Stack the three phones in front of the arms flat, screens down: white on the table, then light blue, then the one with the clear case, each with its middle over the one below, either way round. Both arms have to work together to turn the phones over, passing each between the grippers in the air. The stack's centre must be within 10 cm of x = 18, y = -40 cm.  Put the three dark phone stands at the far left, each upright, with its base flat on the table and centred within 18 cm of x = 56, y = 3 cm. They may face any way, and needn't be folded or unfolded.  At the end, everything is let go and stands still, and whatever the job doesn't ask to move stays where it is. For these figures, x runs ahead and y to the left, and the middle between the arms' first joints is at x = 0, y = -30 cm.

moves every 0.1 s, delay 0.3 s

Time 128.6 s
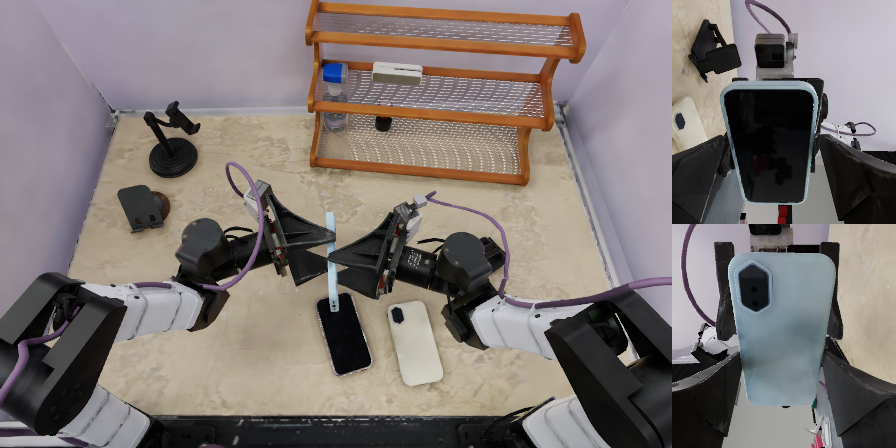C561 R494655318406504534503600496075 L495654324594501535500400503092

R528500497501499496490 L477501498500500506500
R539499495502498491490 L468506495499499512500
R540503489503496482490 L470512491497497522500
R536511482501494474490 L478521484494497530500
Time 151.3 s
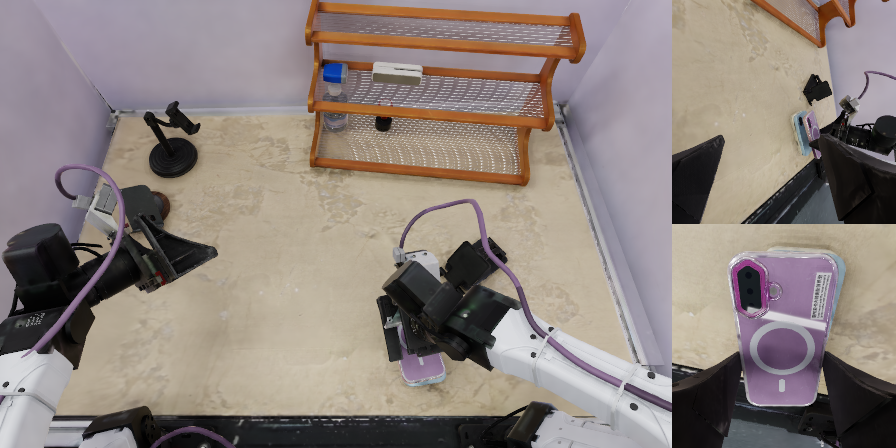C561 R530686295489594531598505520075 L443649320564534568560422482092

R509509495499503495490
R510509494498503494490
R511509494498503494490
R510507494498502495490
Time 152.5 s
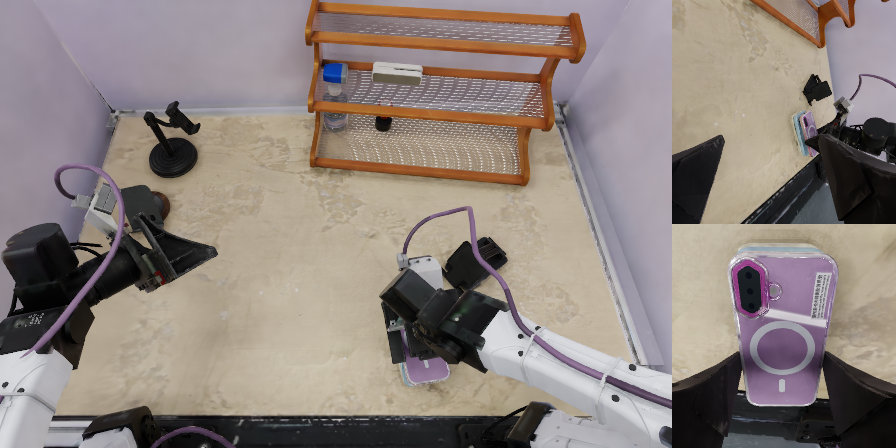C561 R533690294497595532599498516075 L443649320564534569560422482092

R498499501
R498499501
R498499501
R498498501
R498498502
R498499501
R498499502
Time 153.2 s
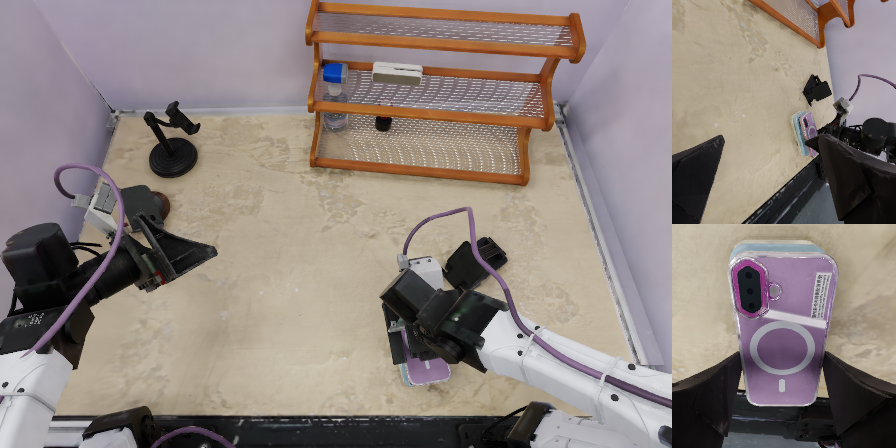C561 R533690294497595531599497516075 L443649320565534569560422482092

R498499502
R498499501
R498498502
R498498501
R498501501
R499504501
R499504501
R499504500
R500503500500500501518
R500503500500500501518
R500503499500500501516
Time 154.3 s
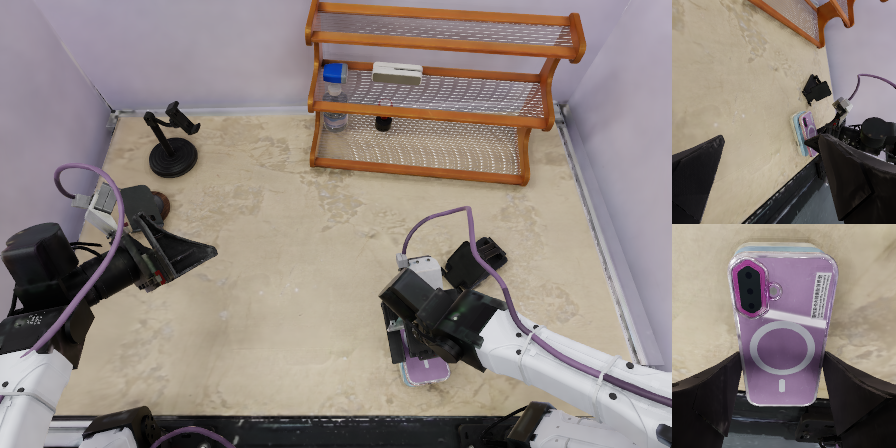C561 R533691295497595531599498516075 L443649320565533569560422482092

R501503498
R502504498
R503504497
R503504496
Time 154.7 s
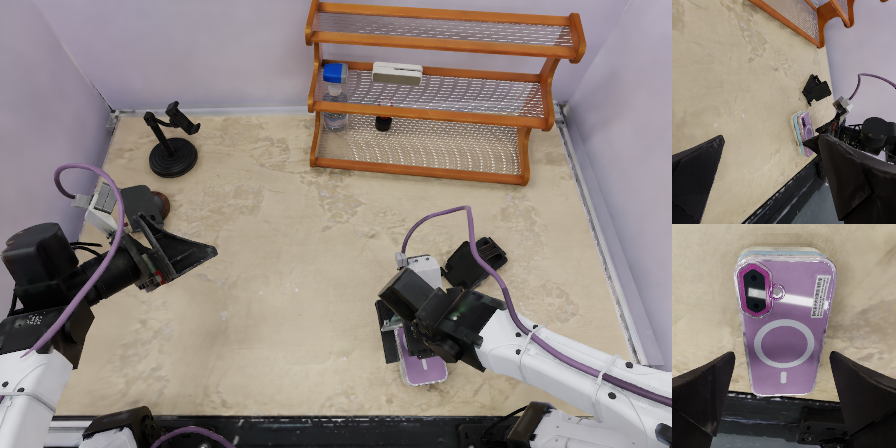C561 R532690295496595532599499516092 L443649320565533569560422482092

R504504496
R503503496
R502497498
R500492498
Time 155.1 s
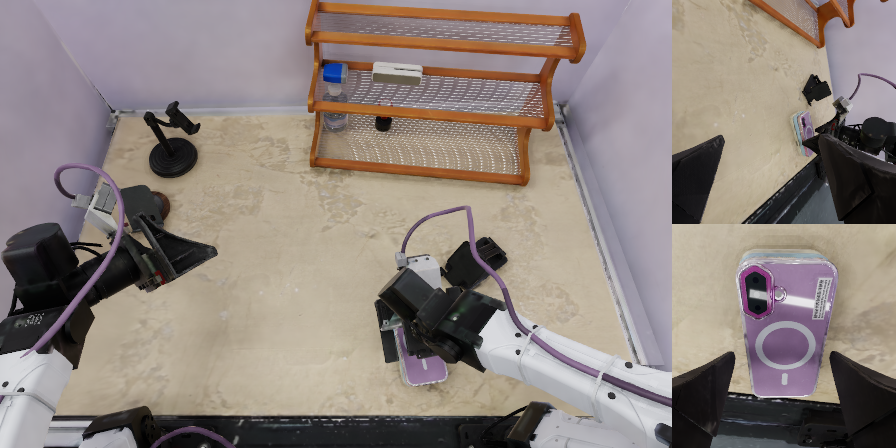C561 R532691295496594533599499516092 L444649320565534569560422482092

R500481499502504499500
R501469500505509498500
R504453511512521495500
R509442521518532493500
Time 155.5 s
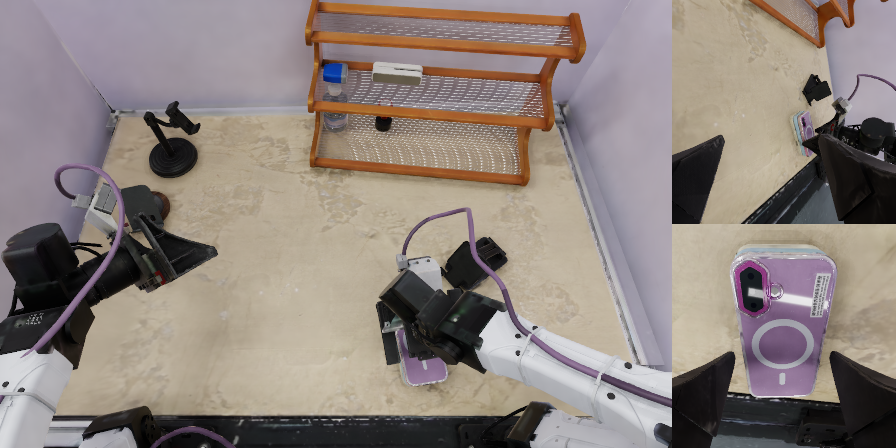C561 R533691294497595532599498516092 L444649320565534568560422482092

R521443535521540490500
R532449544521543488500
R541463552520545486500
R546472557520545485500
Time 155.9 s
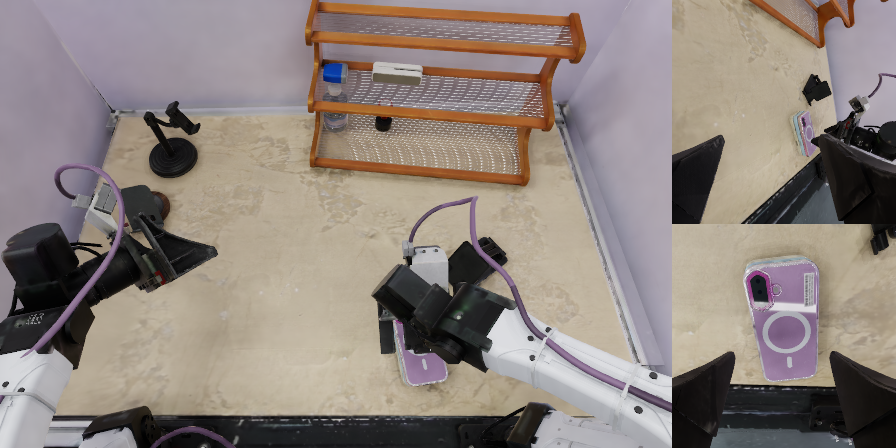C561 R531679298503591541600497500092 L444649320565534568560422482092

R549486557522545485500
R548496555524544485500
R543508543524542486500
R536514534525540487500
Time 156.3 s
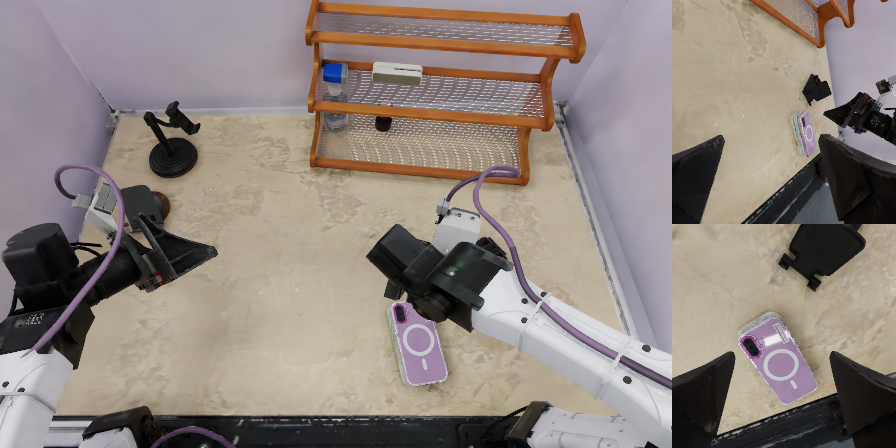C561 R539669313530582549591492459092 L444649320565534568560422482092

R526509523522531490500
R519502517519523492500
R513493512515514494500
R511488509511508495500
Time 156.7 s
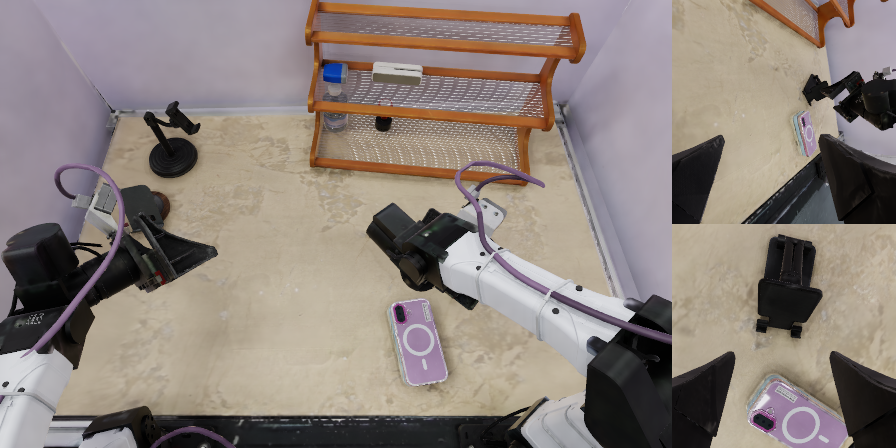C561 R550675323558569544567491426092 L444649320565534568560422482092

R509488507507505494500
R509489505504503494500
R508490504503502494500
R508490504502502494500
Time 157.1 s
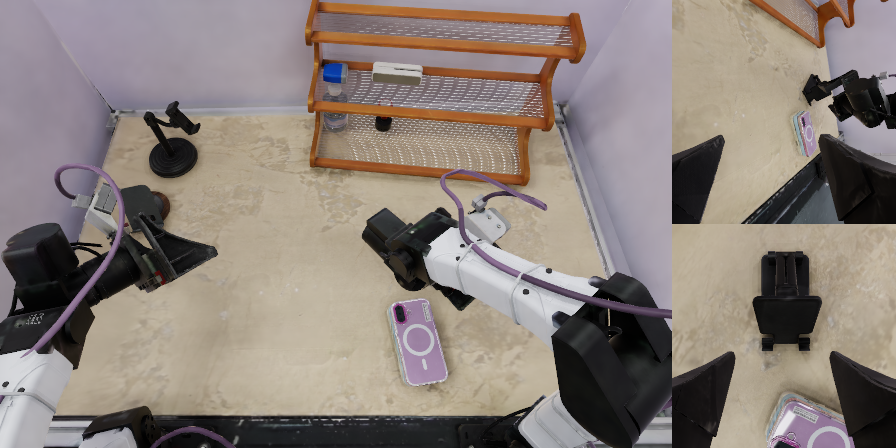C561 R552678326565563543556500417092 L444649320565534568560422482092

R507492503501501494500
R505495502501501496500
R504498500
R502499499
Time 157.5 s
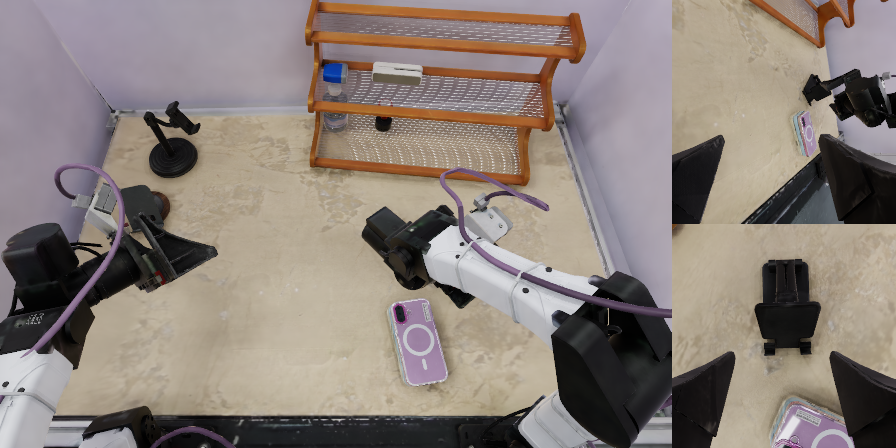C561 R553676327567561543554501416092 L444649320565534568560422482092

hold
hold
hold
hold
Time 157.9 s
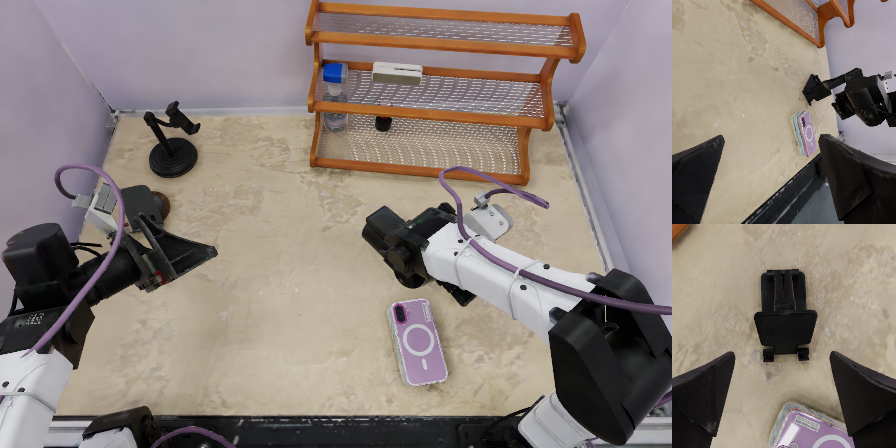C561 R554675327569558543553500415092 L444649320565534568560422482092

R502503500500498500500
R506506501
R509509502500496501500
R510509502500495501500
R506505503501495501500
R501501506502496502500
R502504507502497501500
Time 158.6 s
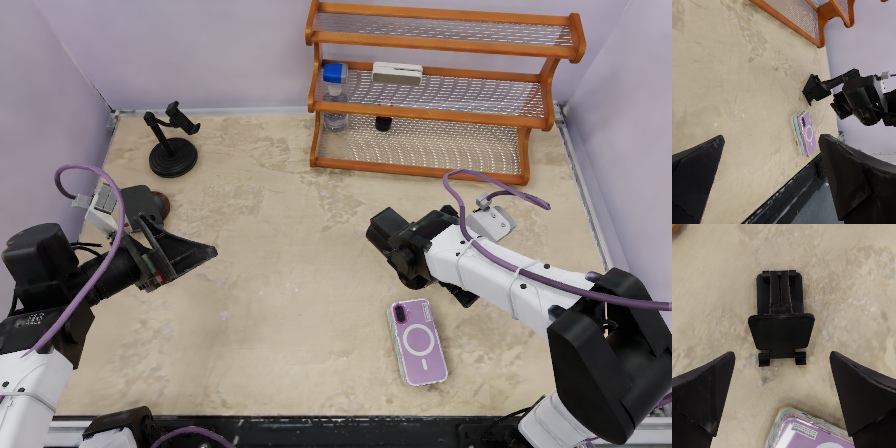C561 R556677327570558543554498416092 L444649320565534568560422482092

R506508507
R509510507
R508510508
R507510509501497501500
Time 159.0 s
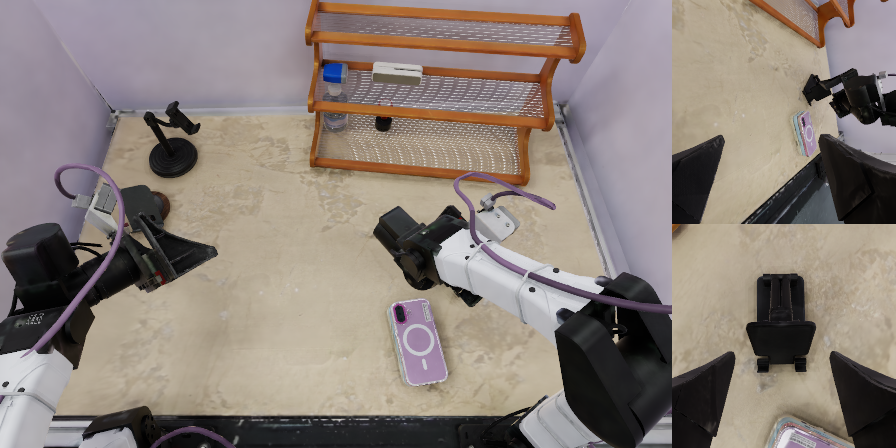C561 R558679328568558544555499417092 L444649320565534568560422482092

R506511509501497501500
R507512509501497501500
R507512509501497501500
R504510508501497501500
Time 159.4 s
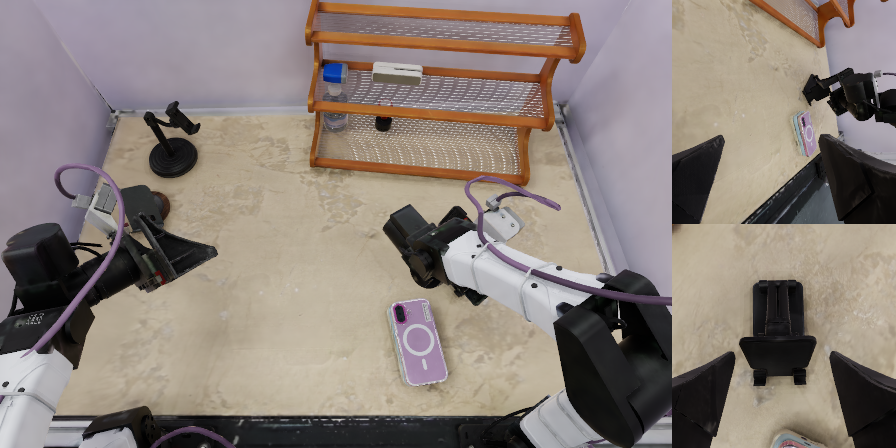C561 R561682329569558544555498416092 L444649320565534568560422482092

R501508506501497501500
R498505504501497501500
R498505502
R499505501
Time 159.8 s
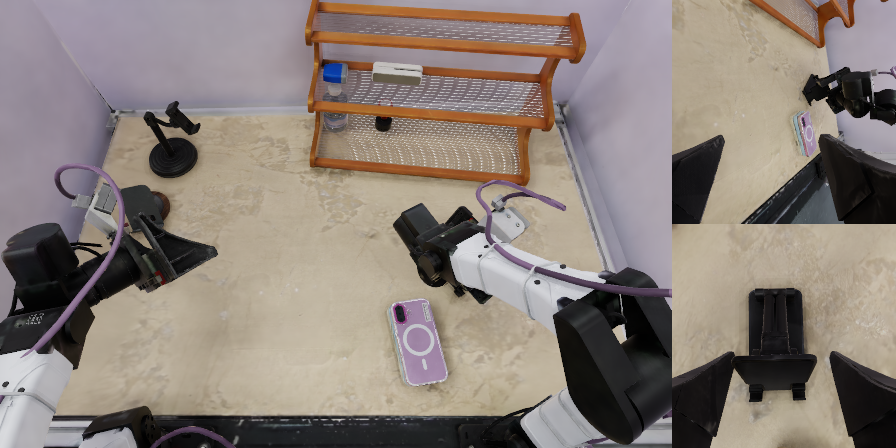C561 R564684331569558544555498416092 L444649320565534568560422482092

R499504500
R499505499
R499504499
R499502501
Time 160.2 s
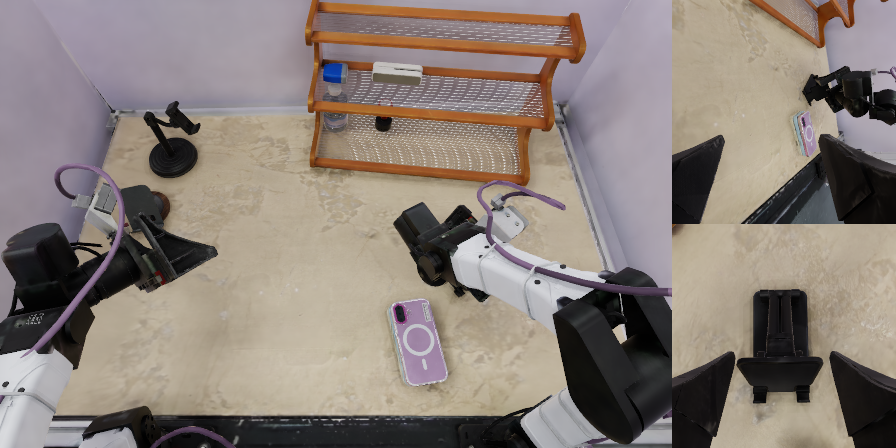C561 R564685332568558545555500417092 L444649320565534568560422482092

hold
hold
hold
hold
